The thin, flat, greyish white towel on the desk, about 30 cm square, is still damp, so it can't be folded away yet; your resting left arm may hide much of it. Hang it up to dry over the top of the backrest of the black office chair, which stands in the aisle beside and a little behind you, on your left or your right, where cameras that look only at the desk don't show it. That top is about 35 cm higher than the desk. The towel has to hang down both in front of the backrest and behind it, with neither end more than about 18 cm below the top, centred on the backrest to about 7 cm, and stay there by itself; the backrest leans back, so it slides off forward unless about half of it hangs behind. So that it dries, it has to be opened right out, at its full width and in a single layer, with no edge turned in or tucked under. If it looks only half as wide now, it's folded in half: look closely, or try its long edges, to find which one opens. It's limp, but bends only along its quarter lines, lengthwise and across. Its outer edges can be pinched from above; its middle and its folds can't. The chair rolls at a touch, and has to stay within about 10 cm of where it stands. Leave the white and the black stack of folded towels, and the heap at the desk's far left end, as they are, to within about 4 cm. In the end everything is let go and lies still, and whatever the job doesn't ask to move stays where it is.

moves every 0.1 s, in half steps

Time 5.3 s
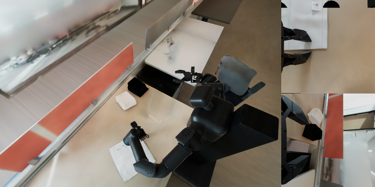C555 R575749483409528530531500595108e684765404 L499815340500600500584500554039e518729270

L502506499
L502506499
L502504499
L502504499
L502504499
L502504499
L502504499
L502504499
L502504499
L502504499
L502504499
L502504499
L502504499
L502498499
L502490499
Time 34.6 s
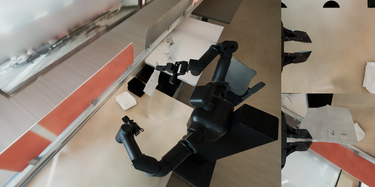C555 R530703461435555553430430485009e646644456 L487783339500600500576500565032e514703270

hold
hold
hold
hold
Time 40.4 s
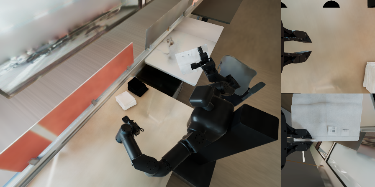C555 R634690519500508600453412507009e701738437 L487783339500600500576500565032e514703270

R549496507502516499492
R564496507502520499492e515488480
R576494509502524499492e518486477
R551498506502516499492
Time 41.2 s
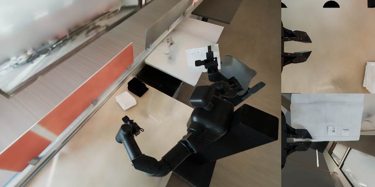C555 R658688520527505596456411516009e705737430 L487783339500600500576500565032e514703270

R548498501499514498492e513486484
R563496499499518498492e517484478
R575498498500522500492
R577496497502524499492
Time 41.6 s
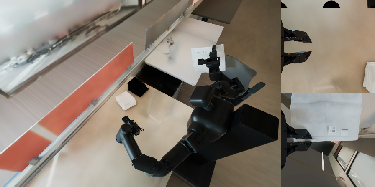C555 R671688520539504592459412522009e707736426 L487783339500600500576500565032e514703270

R576498495500524500492
R567500495500520500492
R569498492500518500492e510492478
R573498493497520499492e512488477
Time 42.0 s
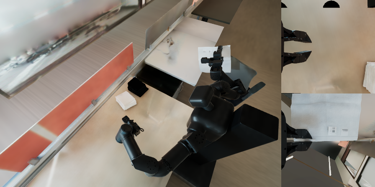C555 R685687519552505585462411527009e708736422 L487783339500600500576500565032e514703270

R562498493497518499492
R561498491500518500492
R570500490500520500492
R561502491498518501492
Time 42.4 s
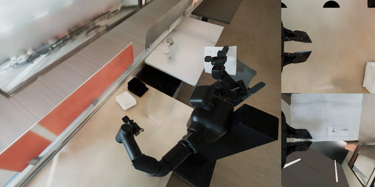C555 R698687517562505578467411532009e709735419 L487783339500600500576500565032e514703270

R561502489496518502492
R568500486498518501492
R562500488498516501492
R562500486498516501492
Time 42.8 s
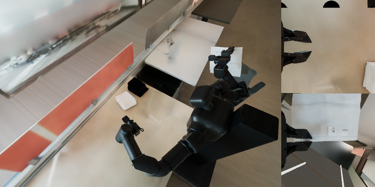C555 R711687514571507570472412537009e710735416 L487783339500600500576500565032e514703270

R567500484498518501492
R561502485496518502492
R559502485496518502492
R559502485498516501492
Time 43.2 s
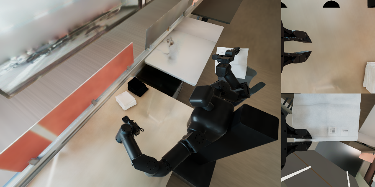C555 R723687511579509561478412542009e710734414 L487783339500600500576500565032e514703270

R556502484498514501492
R534500492498508501492
R526500495498508501492
R528502494498508501492
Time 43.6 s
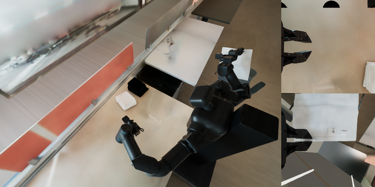C555 R730688509583510555482412544009e710734413 L487783339500600500576500565032e514703270

R528502494500508500492
R524500494
R518500497498504501492
R517500495e493514505
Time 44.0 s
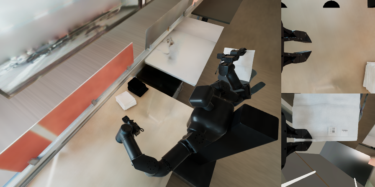C555 R735688507585511551484412545009e710734412 L487783339500600500576500565032e514703270

R514500498500504500492e491516508
R514502498
R513504499498504501492
R511502500
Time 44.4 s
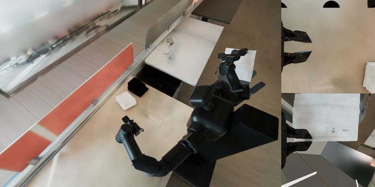C555 R738688506586511549485412546009e710736413 L487783339500600500576500565032e514703270

R504500500
Re494510507
Re494510507
hold
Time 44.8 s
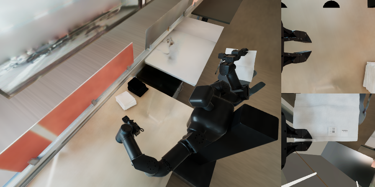C555 R738688506587511549486413546009e709736413 L487783339500600500576500565032e514703270

hold
hold
hold
hold
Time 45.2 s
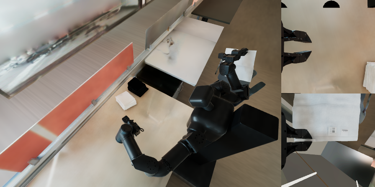C555 R738688507587511549485413546009e709736413 L487783339500600500576500565032e514703270

hold
hold
hold
hold
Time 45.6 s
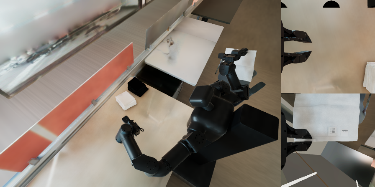C555 R738688507587511549485413546009e709737414 L487783339500600500576500565032e514703270

hold
hold
hold
hold
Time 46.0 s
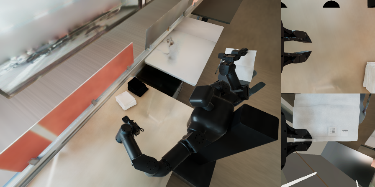C555 R738688507586511549485413546009e709737414 L487783339500600500576500565032e514703270

hold
hold
hold
hold
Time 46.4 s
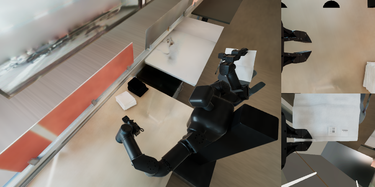C555 R738688507586511549485413546009e709737414 L487783339500600500576500565032e514703270

hold
hold
hold
hold
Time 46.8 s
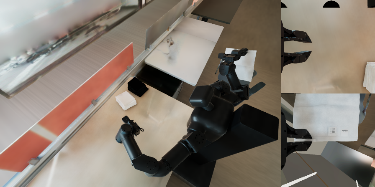C555 R738688507586511549485413546009e709737414 L487783339500600500576500565032e514703270

hold
hold
hold
hold
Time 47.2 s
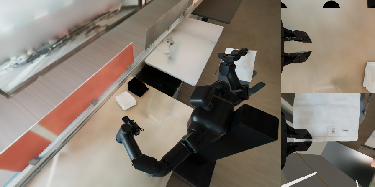C555 R738688507586511549485413546009e709737414 L487783339500600500576500565032e514703270

hold
hold
hold
hold
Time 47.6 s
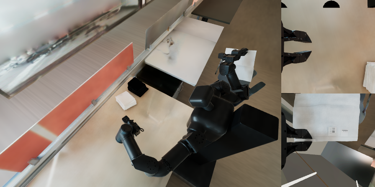C555 R738688507586511549485413546009e709737414 L487783339500600500576500565032e514703270

hold
hold
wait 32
R529500492502506510492
R559500481504514520492
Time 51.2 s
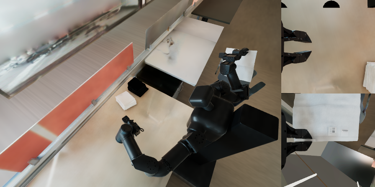C555 R741688506587515547490412546009e709736415 L487783339500600500576500565032e514703270

R555500481503512518492
R553502486504512520492
R564506488505514526492
R554504490505512522492
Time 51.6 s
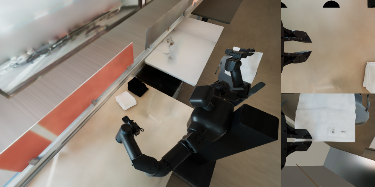C555 R753688503588526540507410544009e710733418 L487783339500600500576500565032e514703270

R551508498507510525492
R557516506506510534492
R563520510507512541492e551360467
R569510507501514537492e531390495
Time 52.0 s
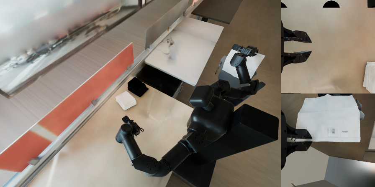C555 R763693505580546537532413538009e715719417 L487783339500600500576500565032e514703270

R565516515502510536492
R560528522505506537492
R557540521501504537492e501464523
R553546521498504536492e502456519
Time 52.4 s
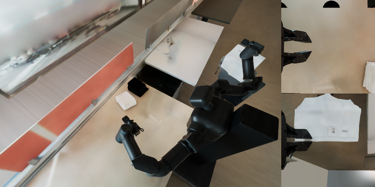C555 R774700510566566536555425536009e715712423 L487783339500600500576500565032e514703270

R542528510496504521492
R533536512495502518492
R533552516492502521492
R529546511493502518492e500464511
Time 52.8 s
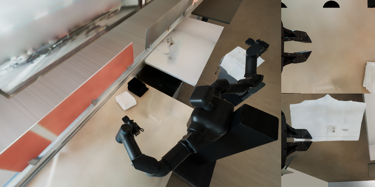C555 R781709514556576533566435538009e715707428 L487783339500600500576500565032e514703270

R524548509492502517492e501460506
R528556503487502516492
R520546502490502513492
R512548502490502513492
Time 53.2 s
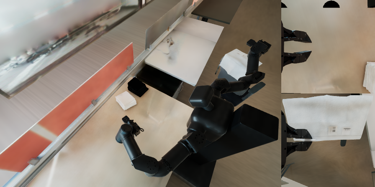C555 R785719515547584528573445541009e714703430 L487783339500600500576500565032e514703270

R507556501489500516492e495480518
R506546499492500512492e496478511
R508532492492502508492
R499534494492502508492
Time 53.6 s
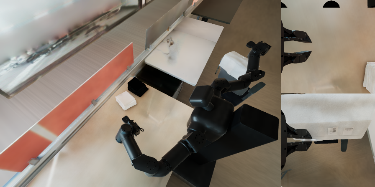C555 R785727516540589524577454544009e713700433 L487783339500600500576500565032e514703270

R498534494492502508492
R496528495494500507492
R496524495496500506492e500486500
R498520494496500506492e501484497
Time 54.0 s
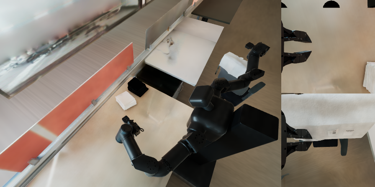C555 R784733516535591522579459546009e713700434 L487783339500600500576500565032e514703270

R504514489494502502492
R502514490
R498514494497500503492
R498516494498502505492e499490503
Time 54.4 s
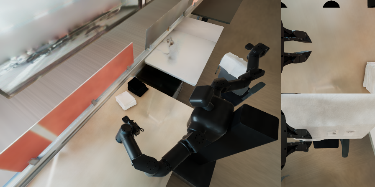C555 R784735515533592520580461546009e713699434 L487783339500600500576500565032e514703270

R498514494
R504504494
R504500494
R504500494
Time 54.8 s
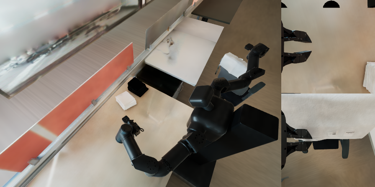C555 R783737515532593519580462546009e713698434 L487783339500600500576500565032e514703270

R503500497
R503500497
R503500497
hold
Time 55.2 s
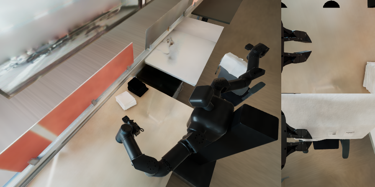C555 R784737515533593519581462546009e713698434 L487783339500600500576500565032e514703270

hold
hold
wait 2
R503506501
R503512501498500501492
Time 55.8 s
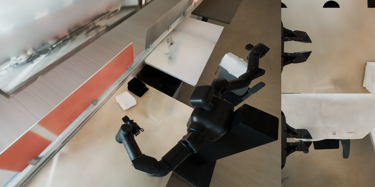C555 R784737514533593519581462545009e713698434 L487783339500600500576500565032e514703270

R502516504
R501512506
R500512504
R500514504
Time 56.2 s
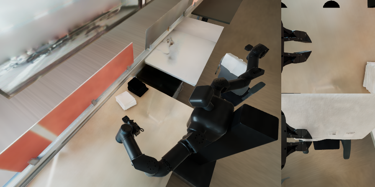C555 R785739514533593518581463545009e712699435 L487783339500600500576500565032e514703270

R501516506e499494503
R500510504e499492503
hold
hold
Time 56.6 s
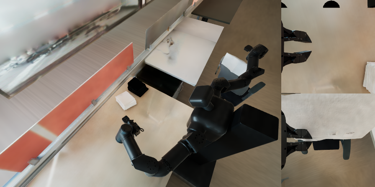C555 R785741515532593518581463546009e712698435 L487783339500600500576500565032e514703270

hold
hold
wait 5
R500500500499500503519
R500500500499500503519
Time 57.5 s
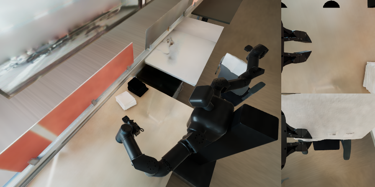C555 R785741515532593518581464546015e712698435 L487783339500600500576500565032e514703270

R499500503500500500516
R497500503500498500507
hold
hold
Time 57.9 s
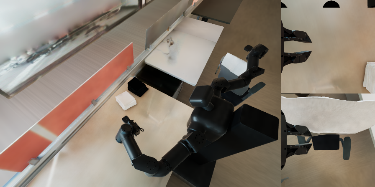C555 R785741515532593518581463546026e712698435 L487783339500600500576500565032e514703270

hold
hold
R500476500505500496500
R498452501507500491500
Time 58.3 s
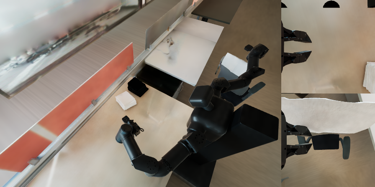C555 R785738515533592519580462545026e712697434 L487783339500600500576500565032e514703270

R499430498509500485500
R497422499507500482500
R496414495509500481500
R491410495511498480500
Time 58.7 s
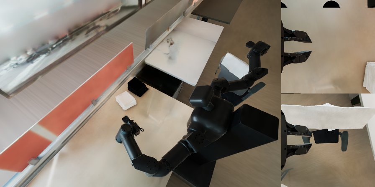C555 R784723515544586525575450543026e714694428 L487783339500600500576500565032e514703270

R490406491512500477500e507466456
R488406492512500477500e503464457
R485404491511500476500
R487406490512500477500
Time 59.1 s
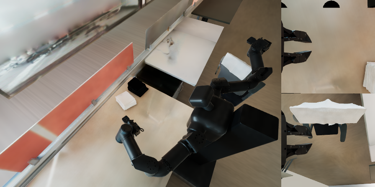C555 R781705513556576532567436537026e715689420 L487783339500600500576500565032e514703270

R491444495507498486500
R497478499502500495500
hold
hold
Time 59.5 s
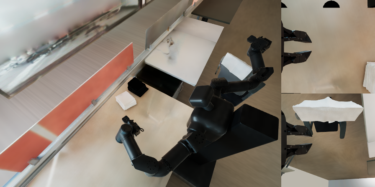C555 R780700513559574534564432536026e715687419 L487783339500600500576500565032e514703270

hold
hold
hold
hold
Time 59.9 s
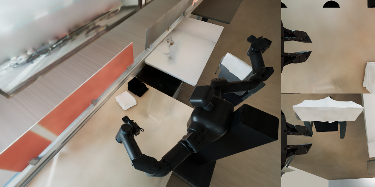C555 R781700513559573534564432536026e715687419 L487783339500600500576500565032e514703270

hold
hold
hold
hold
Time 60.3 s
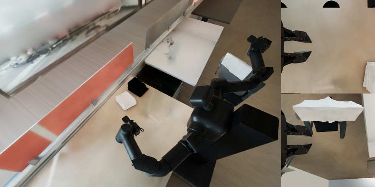C555 R781700513559573534564432536026e715687419 L487783339500600500576500565032e514703270

hold
hold
hold
hold
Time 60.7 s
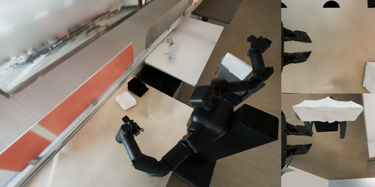C555 R781700513559573534564432536026e715687419 L487783339500600500576500565032e514703270

done
